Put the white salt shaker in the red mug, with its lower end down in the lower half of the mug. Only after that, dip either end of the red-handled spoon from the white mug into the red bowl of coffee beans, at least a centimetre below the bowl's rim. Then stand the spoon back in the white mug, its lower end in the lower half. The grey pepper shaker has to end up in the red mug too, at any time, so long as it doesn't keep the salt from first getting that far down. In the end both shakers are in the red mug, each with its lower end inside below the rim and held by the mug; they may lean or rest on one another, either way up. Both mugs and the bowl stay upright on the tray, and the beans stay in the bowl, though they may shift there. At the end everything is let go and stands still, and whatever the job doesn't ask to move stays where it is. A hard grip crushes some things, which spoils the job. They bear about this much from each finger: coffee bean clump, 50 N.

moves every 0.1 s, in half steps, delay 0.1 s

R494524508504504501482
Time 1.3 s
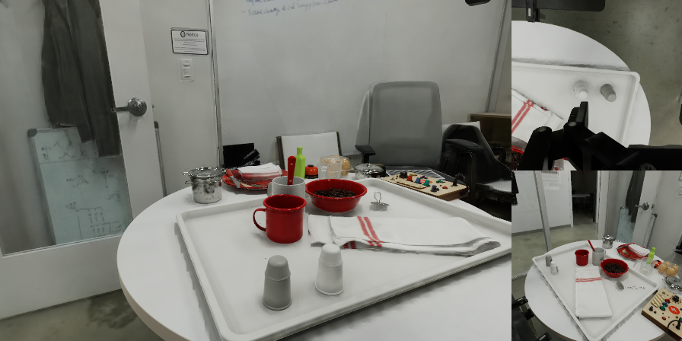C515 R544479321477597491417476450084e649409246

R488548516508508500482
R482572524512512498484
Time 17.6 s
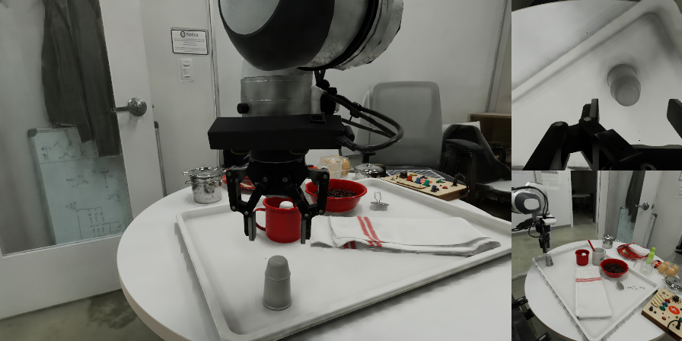C515 R506551342500600499402500519065e574412283

R497502503
R495522506
R492542507
R492558507
R487568506
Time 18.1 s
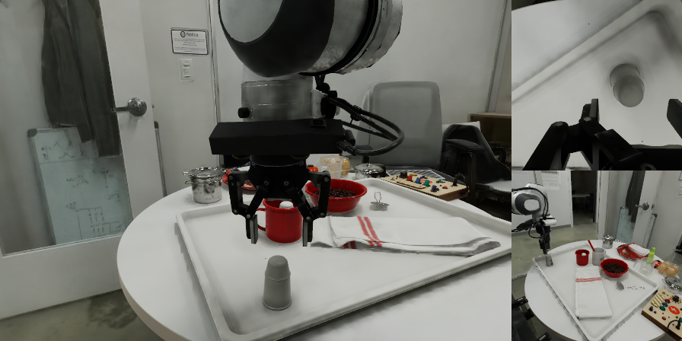C515 R507553342501600499402502520065e573413283

R486564509
R486554510
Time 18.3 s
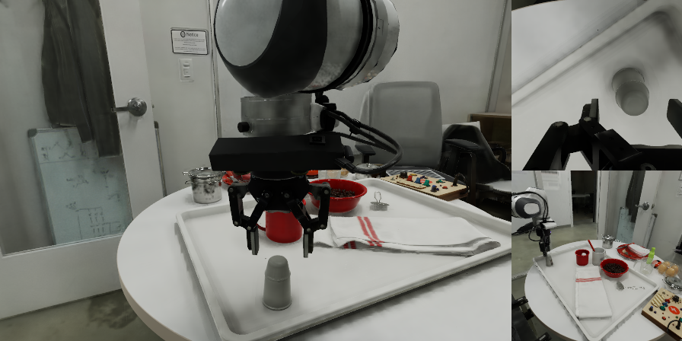C515 R507557342502600499402503520065e570415283

R485536511
R484520509500500506500e482516501
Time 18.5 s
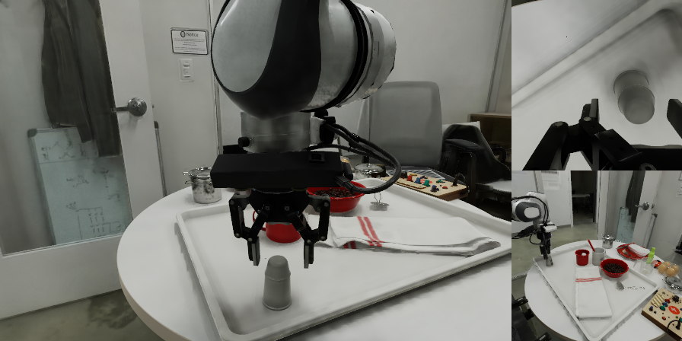C515 R508561342503600500402503520065e567417283

R483510507500500508460e488510502
R483506507500500508460
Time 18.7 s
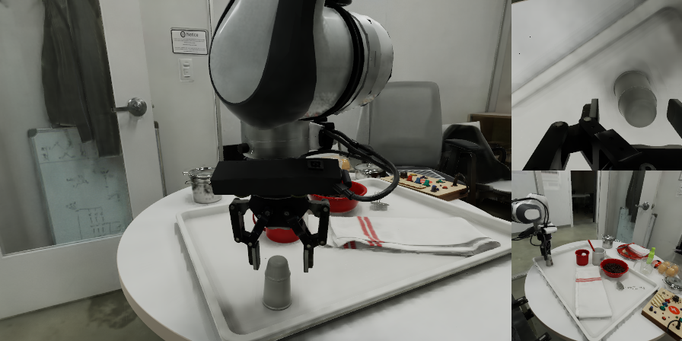C515 R507562342503600499402503519064e566418282

R485504507502500506460
R487504506502502506460
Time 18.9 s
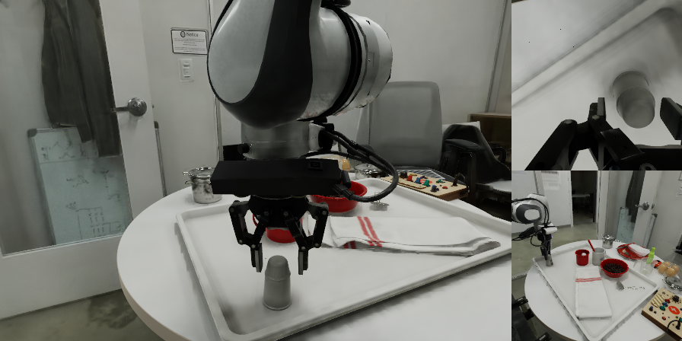C515 R507562342502600499402502519049e566418282

R491504505501502504460
R495504504501500502463
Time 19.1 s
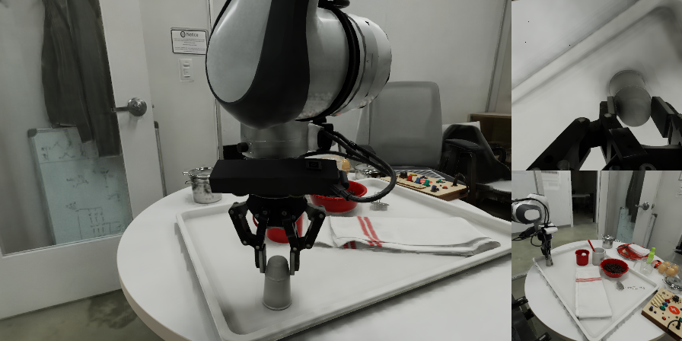C515 R506562343501600500402501520036e566418282

R496504501501500502469
R498504501500500500469
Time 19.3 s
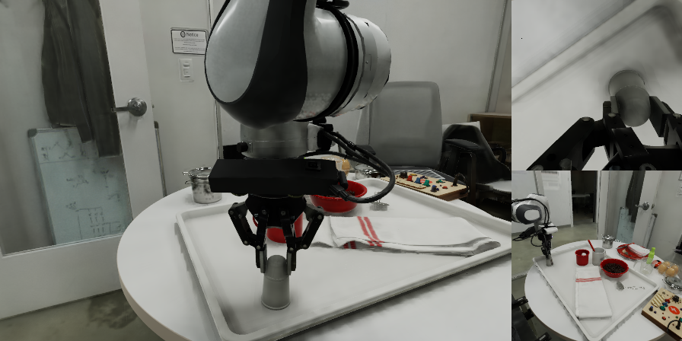C515 R506562343500600500402500520031e566419282

R506482498505500496469
R511460496508500493490
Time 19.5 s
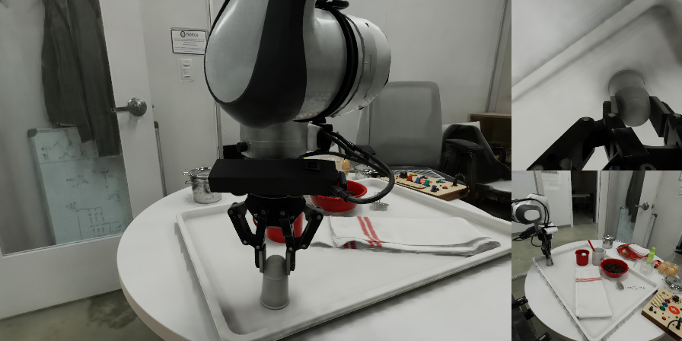C515 R505562343500600500402500520031e566419282

R515424514520500492490
R516394526531502491490
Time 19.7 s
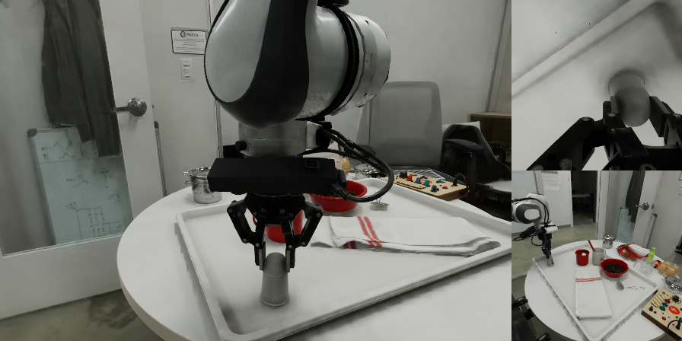C515 R505562344501600501402501519031e566419282

R521394540531502492490
R527410548527504494490
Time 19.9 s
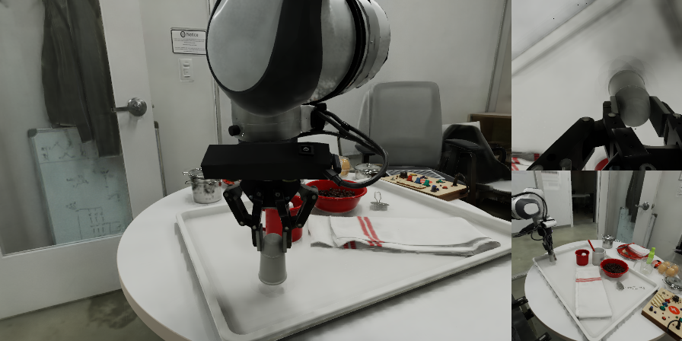C515 R505556348503599510402501518031e567417278

R534434550521504494490e525482467
R538450564521506494490e511496474
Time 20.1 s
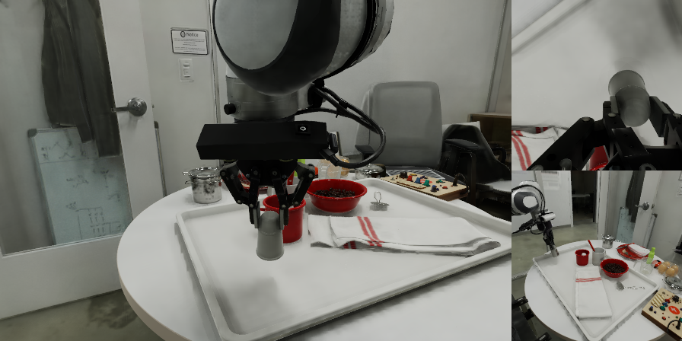C515 R504547353504598520402500518031e570415274

R538458574523504493490
R534466575523504493490
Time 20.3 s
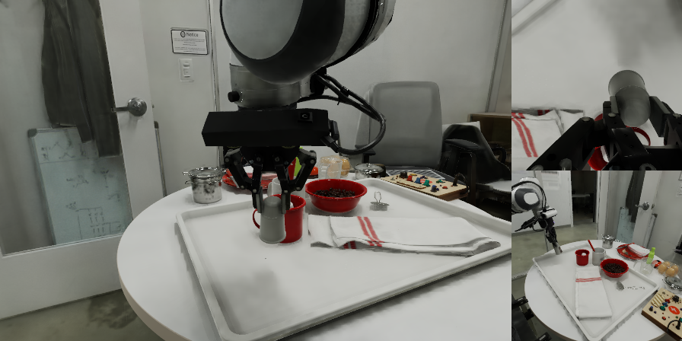C515 R506543358504597525402500518030e571415273

R531468580525504492490
R528468584527504492490
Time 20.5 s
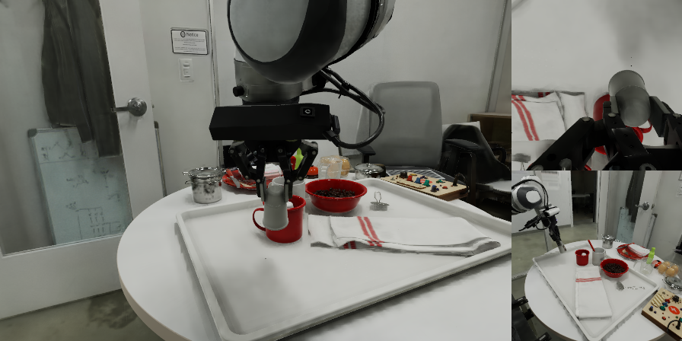C515 R507541364505595530402500518030e570416272

R523466581527504492490
R518474557521504494490
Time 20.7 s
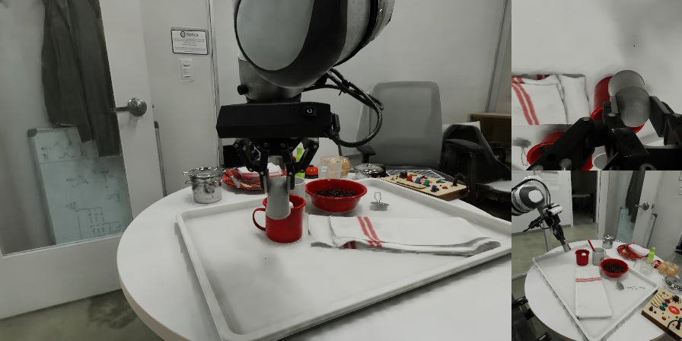C515 R509539370506593535402500518030e569417272

R515478550519504494490
R514482544517504495490
